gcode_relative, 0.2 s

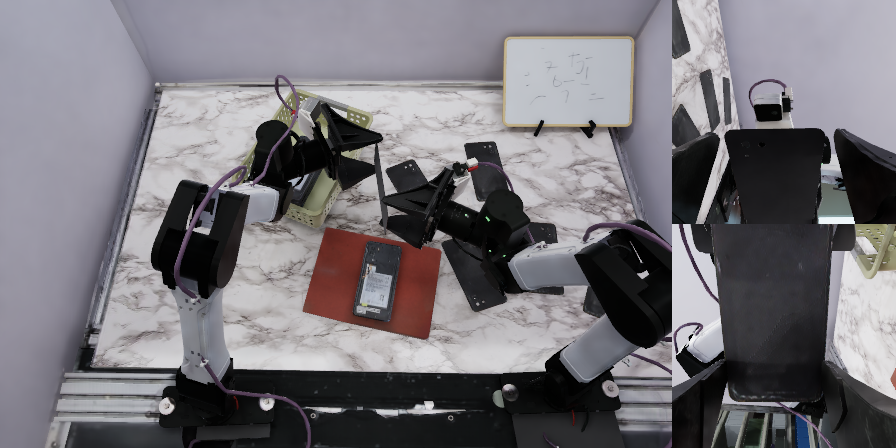R 284 -15 196, 51 86 2, 2 1 -100, 75. L 406 11 200, 35 -94 0, -1 0 100, 92. Camera -155 76 940, 49 0 -87, -3 -100 -2

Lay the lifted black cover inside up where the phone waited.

T1 G91 G1 X1.5 Y-14.9 Z-1.4 A-4.9 B1.1 C-0.5 S61.2
T2 G91 G1 X-0.4 Y6.4 Z-1.3 A4.3 B-0.6 C-0.4 S92.3
